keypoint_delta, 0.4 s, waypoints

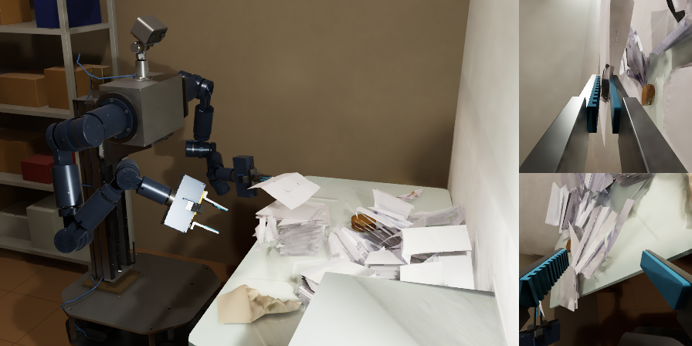R -125 731 1580, 85 51 16, -35 76 -54, 68. L 34 758 2014, 74 -17 -65, 11 99 -13, 9. Base. Camera 915, 0 34 94, 100 0 0

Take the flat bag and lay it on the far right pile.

R542487531492480518499481580 L523483435459478467461496468
